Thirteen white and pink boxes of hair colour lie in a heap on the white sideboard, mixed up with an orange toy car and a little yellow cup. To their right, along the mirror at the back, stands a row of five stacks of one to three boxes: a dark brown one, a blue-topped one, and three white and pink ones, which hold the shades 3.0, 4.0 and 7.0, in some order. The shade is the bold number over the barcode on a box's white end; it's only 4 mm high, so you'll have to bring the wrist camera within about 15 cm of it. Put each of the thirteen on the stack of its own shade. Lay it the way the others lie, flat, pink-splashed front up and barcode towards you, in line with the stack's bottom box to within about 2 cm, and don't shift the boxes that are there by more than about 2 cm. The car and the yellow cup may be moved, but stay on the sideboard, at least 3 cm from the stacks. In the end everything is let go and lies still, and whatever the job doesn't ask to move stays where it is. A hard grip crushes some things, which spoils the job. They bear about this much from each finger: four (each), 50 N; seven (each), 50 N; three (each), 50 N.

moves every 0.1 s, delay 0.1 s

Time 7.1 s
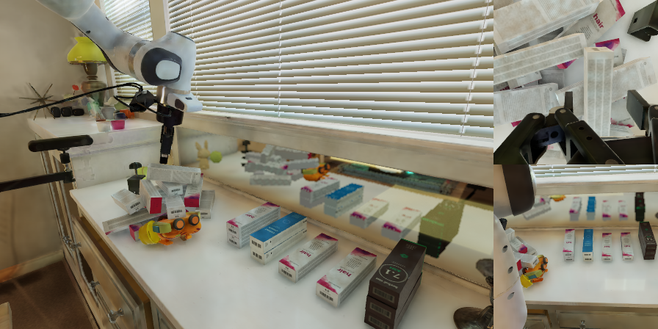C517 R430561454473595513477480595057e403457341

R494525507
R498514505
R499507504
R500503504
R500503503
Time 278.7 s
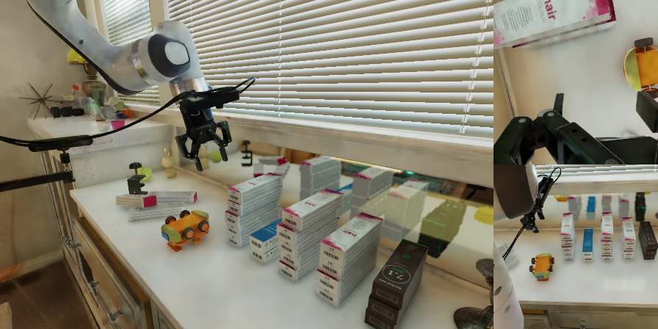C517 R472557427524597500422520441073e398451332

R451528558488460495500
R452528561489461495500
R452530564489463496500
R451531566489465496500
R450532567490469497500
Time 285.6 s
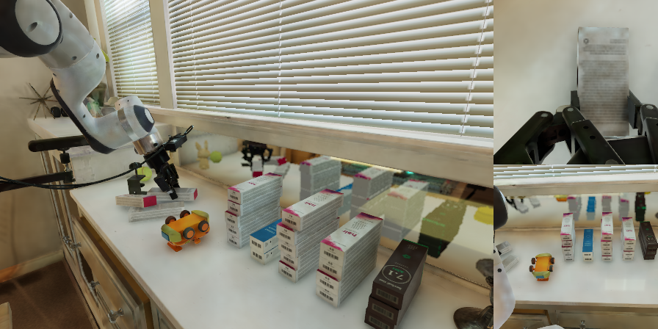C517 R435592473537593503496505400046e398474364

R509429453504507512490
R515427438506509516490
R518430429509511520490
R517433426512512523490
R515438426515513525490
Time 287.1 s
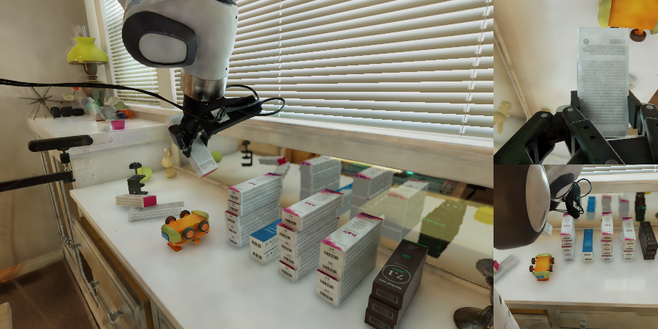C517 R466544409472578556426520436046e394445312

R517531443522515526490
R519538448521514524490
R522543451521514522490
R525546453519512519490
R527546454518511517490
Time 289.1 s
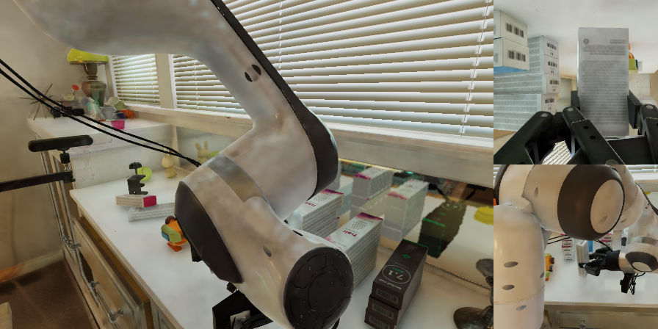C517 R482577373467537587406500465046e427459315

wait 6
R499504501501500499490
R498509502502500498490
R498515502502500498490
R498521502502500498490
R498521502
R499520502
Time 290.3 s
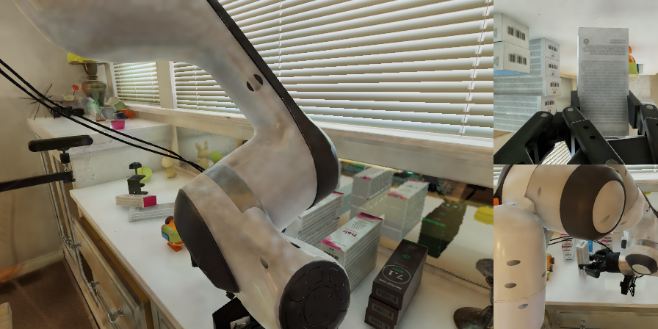C517 R481580373468536588406503465046e428460315

R500514502
R501509502
R502505502
R503504503
R503504502500500499540
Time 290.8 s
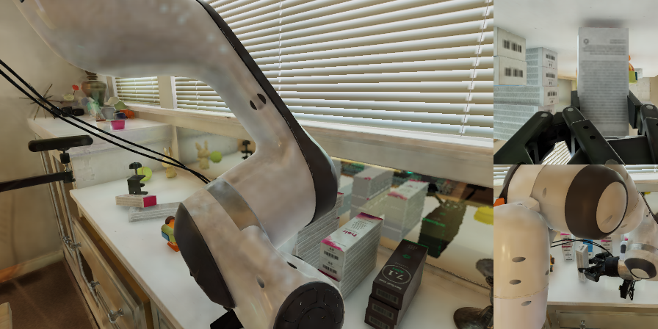C517 R481582373468535588406503465046e430462316

R503504501499500499540
R502504500499500500540
R501504500499500500534
R501504500499500500525
R500503500499500500515
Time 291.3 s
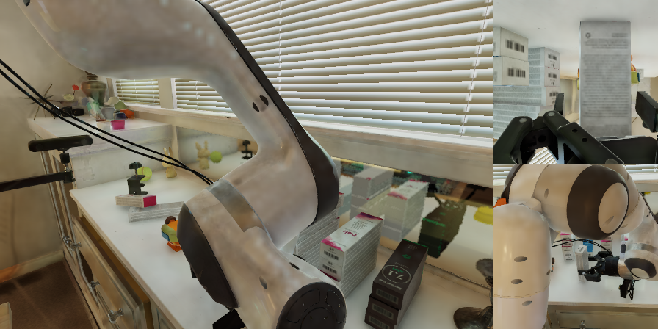C517 R481583373468536588407503465082e431462316

R500502500499500500506e500500496
hold
hold
R499498498
R498499498
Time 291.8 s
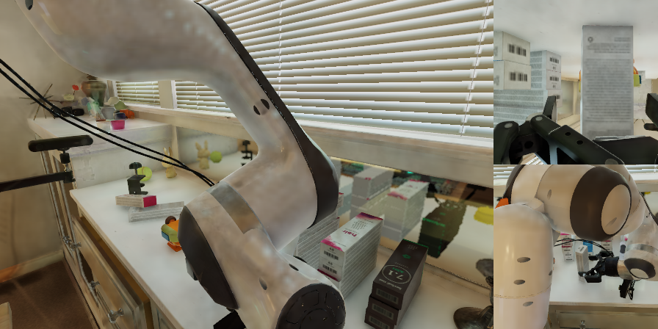C517 R482584373469536588406504465087e431463315

R498499499
R498499499
R498499499
R498499499
R499498499
R499498499
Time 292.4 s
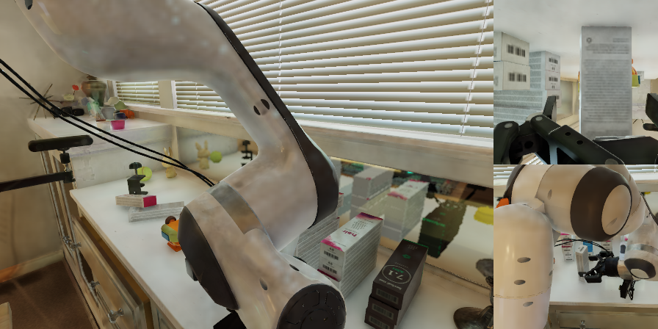C517 R482584373468536588407504465087e431463315

R500498500
R500493500496500499500
R500488500493500497500
R500475500483500494500
R498464501474501490500
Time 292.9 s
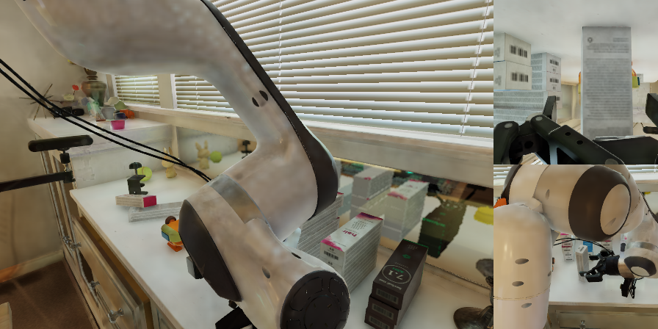C517 R483583372468541586407503464087e428461315

R494463502466501487500
R489464502462502484500
R486473501461502484500
R484483499463502485500
R486492498465502486500
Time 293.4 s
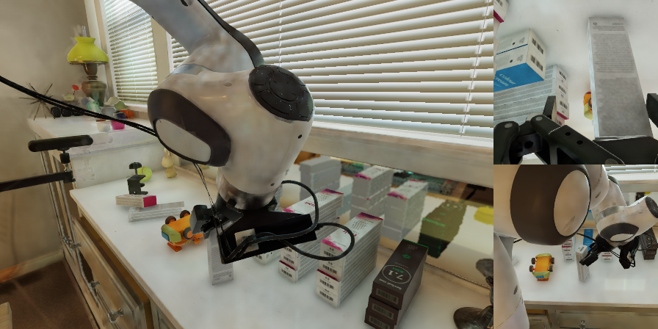C517 R485571372481583552407503463087e405448313

R489498496467502488500
R492500496468502489500
R495501497469502489500
R497501498468502489500
R499501499467502489500
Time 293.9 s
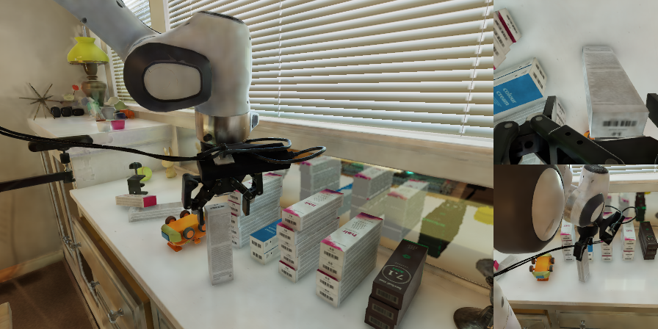C517 R485568371497599515407503463087e396445312

R501502500463502488500
R501505499460503488500
R502509499457503487500
R503512500456504487500
R503515500455504487500
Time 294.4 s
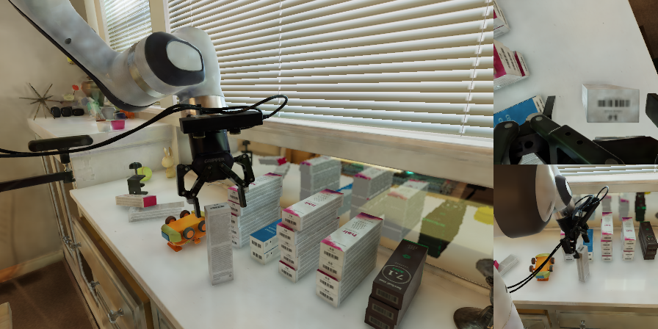C517 R484565370519591463408504462087e398448321

R503515500454504487500
R501515499458504488500
R499515499462504489500
R498513498471504492500
R497510497478503495500
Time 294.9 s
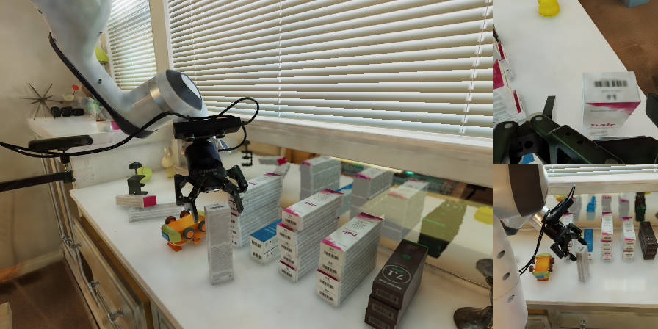C517 R483568370532560426407503463087e407457338

R498506496485503498500
R499502495490503499500
R499500495493503500500
R498500495494502501500
R497501495495502501500
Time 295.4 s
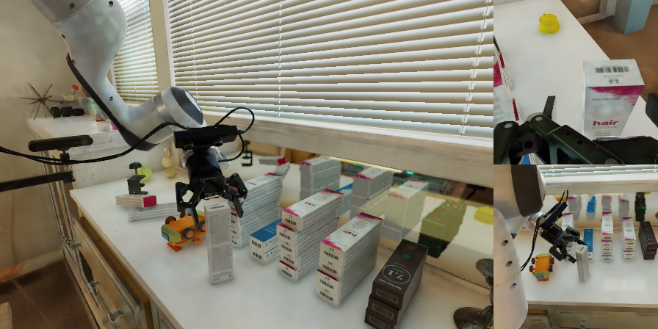C517 R484569371533552421407503463087e409462345

R496503494495502502500
R496504496495501502500
R497504498497501502500
R498503500
hold
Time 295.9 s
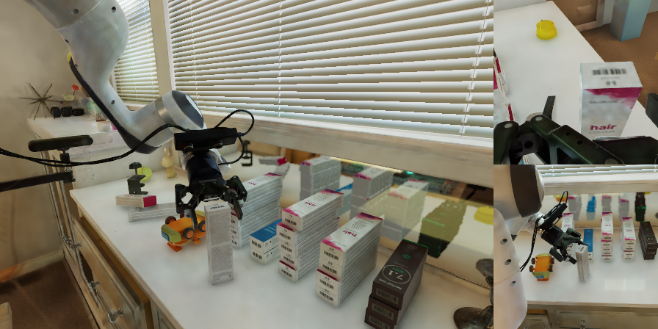C517 R483569370532548418407501464087e410463347

hold
R498499500
R497499499
R498499499
R498499499
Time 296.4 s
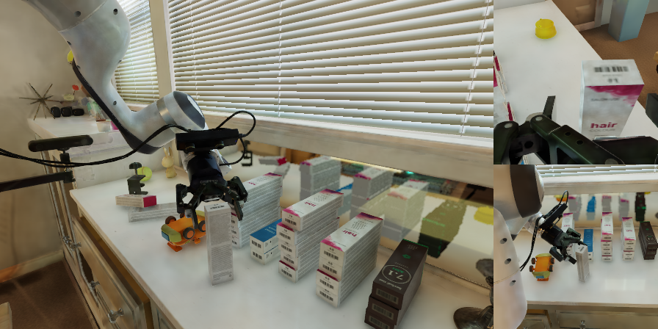C517 R483569370531549418406500465087e410463347

R499499499
hold
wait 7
R499501498
R499501498
hold
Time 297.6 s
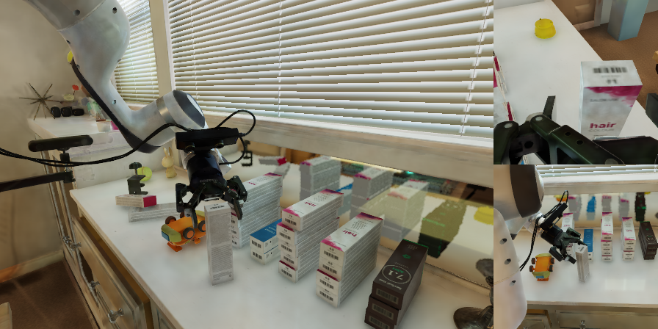C517 R483569370530549418406500465087e410463347

hold
hold
hold
hold
hold
R501501501500500500460
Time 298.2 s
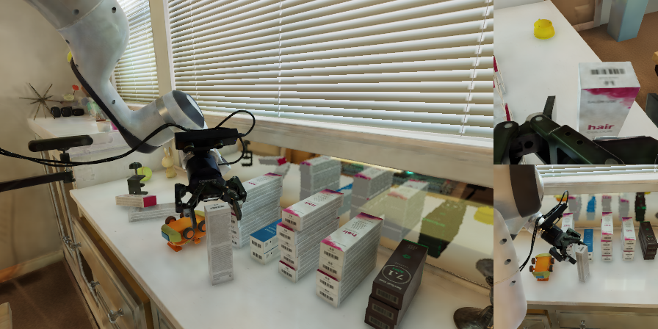C517 R483569369530549418406500465087e410463347

R501501501500500500460
R501501501500500500460
R501501501500500500460
R501501501500500500460
R501501501500500500460
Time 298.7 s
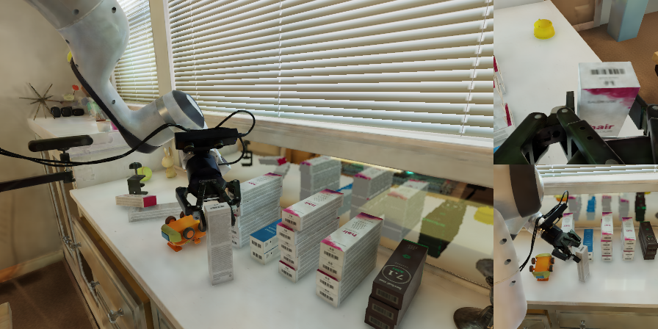C517 R483569369530549418406500465046e410463347

R501501501500500500460
R501501501500500500460
R500496501500500500460
R500492501
R501478501501500499490
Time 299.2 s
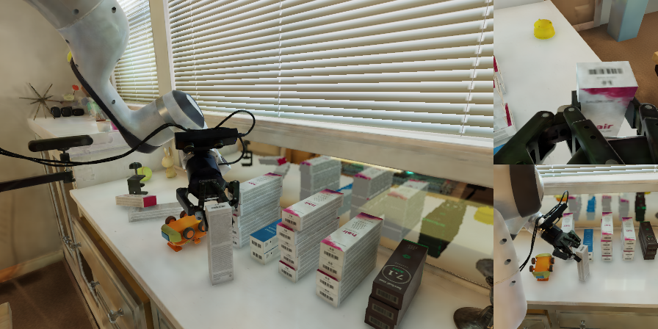C517 R483569369530549418406500465044e409462346

R501465502
R501443505507502497490
R500426507512503494490
R499414510520505491490
R498409510526507489490
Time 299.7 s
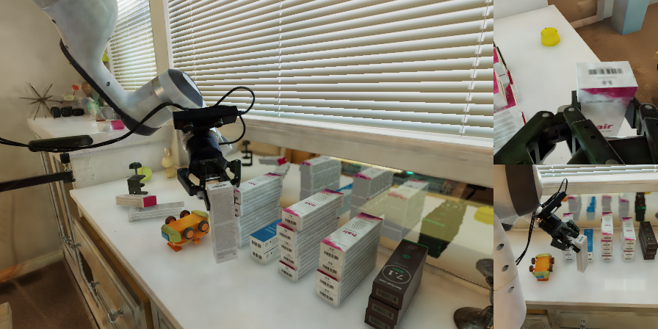C517 R484556372532554422406507466044e405458341

R497411510531509488490
R498417511535511487490
R499424513537513487490
R500429514538515488490
R501434517538516489490
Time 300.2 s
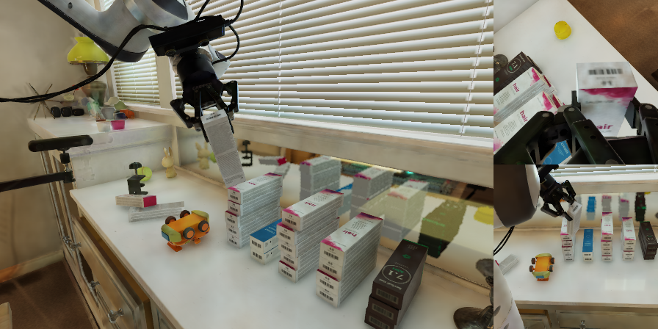C517 R484521378534579448406533488044e392446320

R502437520538517491490
R504455526534516493490
R505471531530515495490
R506503531528514496490
R506527530527515497490
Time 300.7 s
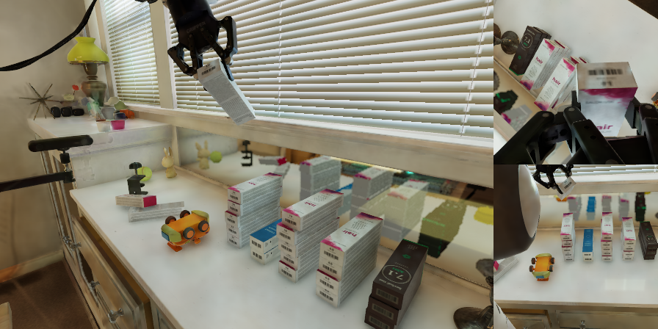C517 R485503387535592480410539522044e385444308

R505552525530516499490
R502567520533518500490
R499575515535518502490
R496578512535518503490
R495579511533517504490
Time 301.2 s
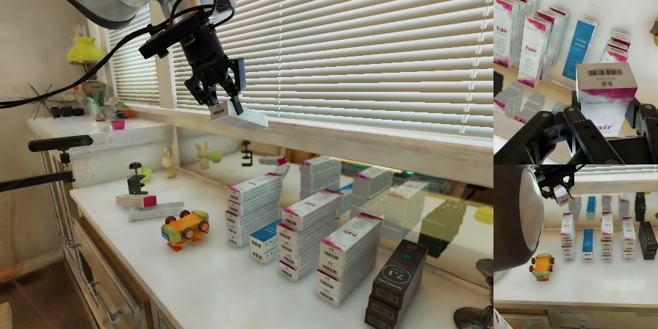C517 R488526398534593513418523552044e385443306

R495579512530516505490
R499571513523512505490
R504564516517509504490
R508547517510505502490
R510533517505502500490
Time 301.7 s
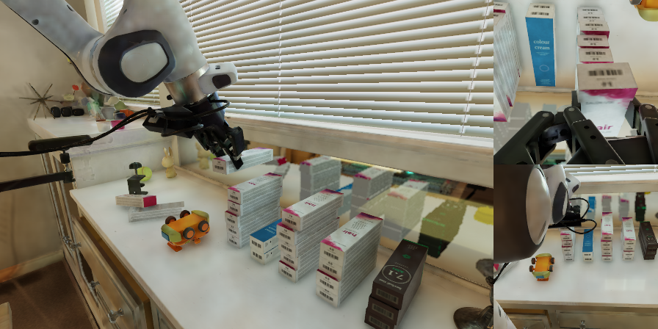C517 R488549401533588535427501568044e389444308

R508518514
R505508511
R504502509
R503500508
R503500508
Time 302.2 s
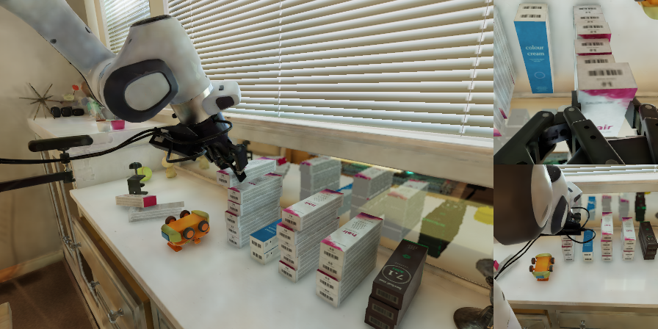C517 R489555403534587536428499570044e393445314

R502501507
R502502506
R502503505
R502503503
R502501501
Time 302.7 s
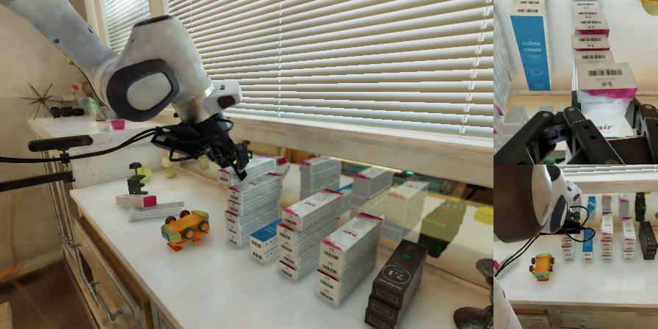C517 R490556405534587537427499569044e394445315

hold
hold
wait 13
R502502503
R506505507499501501490
R509509510
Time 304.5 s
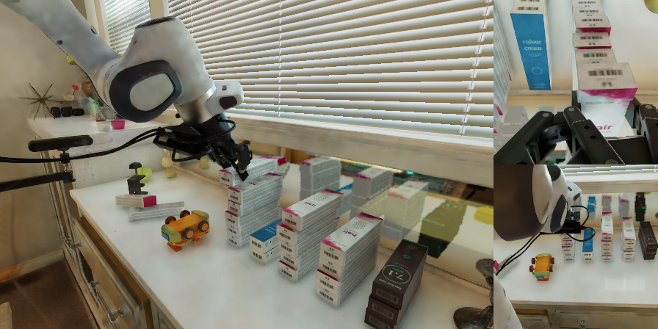C517 R490556405534587537428499569044e394445315

R512513513
R511517512
R509519511
R507516509
R506511508
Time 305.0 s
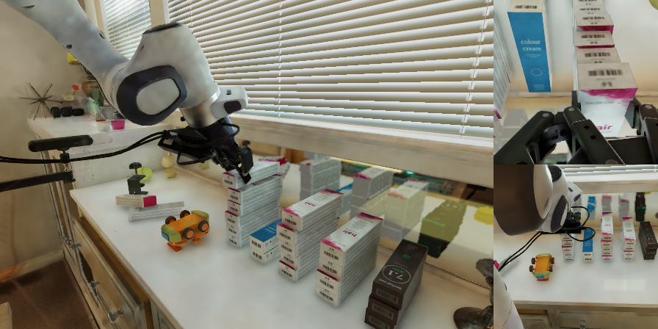C517 R492558406533587536428499570044e396446318

R506507507
R506505507
R505504507500500499516
R505505506500500499516
R505505506500500499516
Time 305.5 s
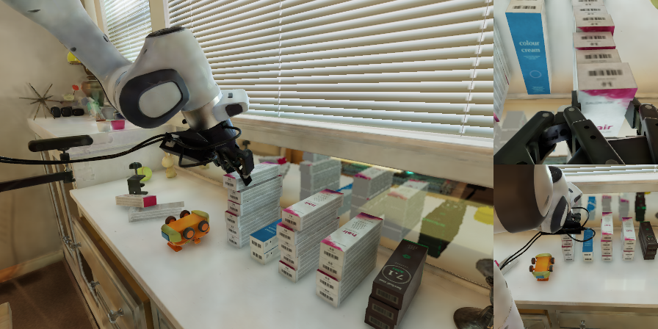C517 R493559407533587536428499569050e397447320

R503505504500500500511
R501499501
R499492498
R496477494
R491465491
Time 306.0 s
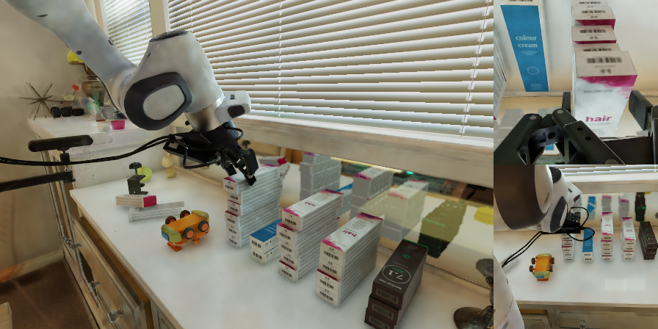C517 R494559409534587537428499569060e397447320

R476460494499503503500
R462459497499506506500
R443473507499513512500
R429487516499518516500
R424504522497525521500
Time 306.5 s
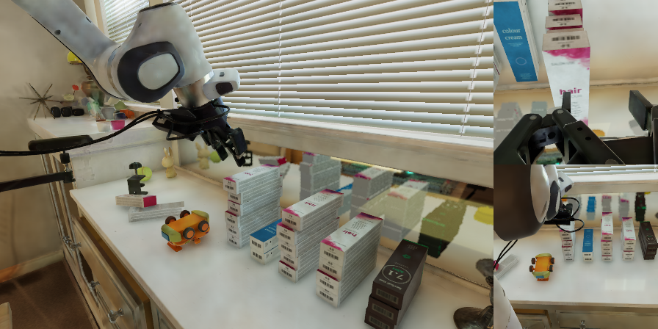C517 R482548415530589535435492575060e392445316

R425514524496530523500
R432519524494534524513
R439521526493536523513
R444523527491538523510
R447524529490539523500
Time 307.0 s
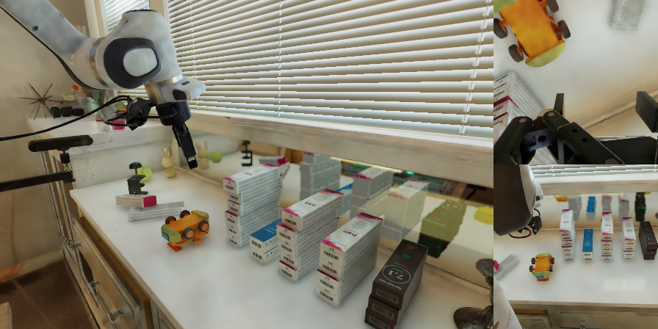C517 R454554427513596524472480594074e390446320

R446524530489540523500
R446524532487540522500
R444524533486539520500
R442524534484539519500
R440524536484537517500
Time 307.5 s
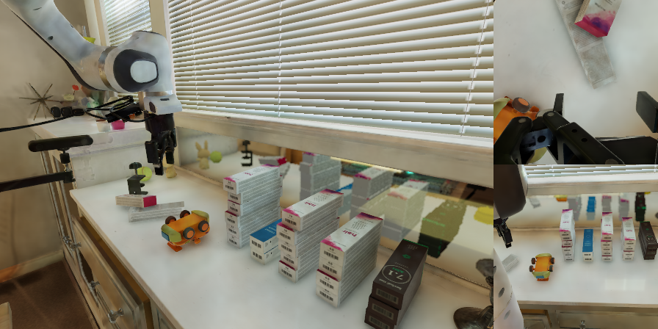C517 R432563441493599510523492597073e394451333

R439525537483535516500
R444522534485529512500
R450520530486523509500
R465514521489516506500
R476508513491512504500
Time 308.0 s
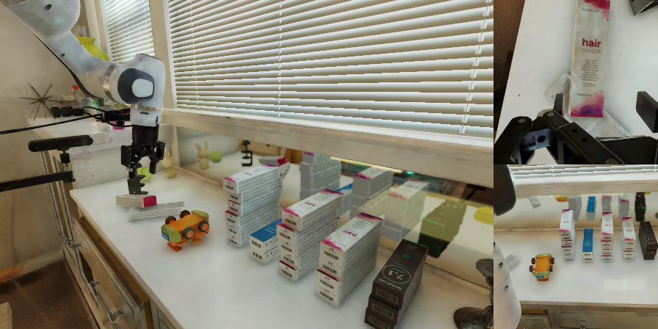C517 R410573455479598500553511584073e396458347

R489502505494508502500
R497497499495505501500
R500495494496504500500
R500494492496503500500
R500495491496503500500
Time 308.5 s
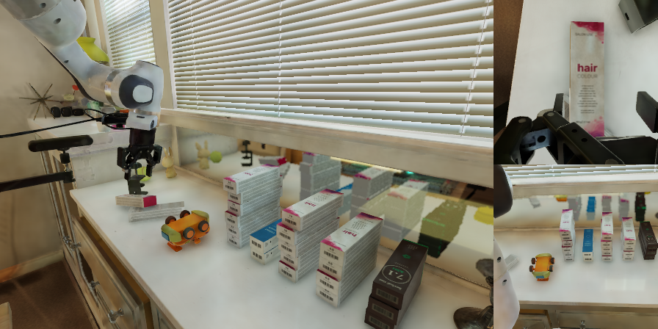C517 R408575458478597500556513582073e396461351

R500495491496503500500
R501496492496502500500
R502496494
R502497496
R501498498
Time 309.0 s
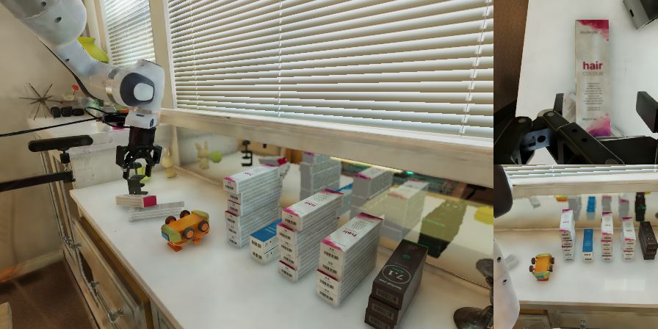C517 R408574456477597496558517580073e396461351

R500499498
hold
R501499498
R501499498
R502500498
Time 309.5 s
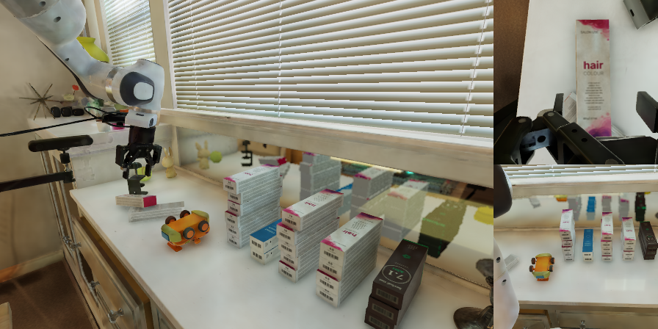C517 R407573456477597496558517580073e396461351

R501500498
R501501498
hold
hold
hold
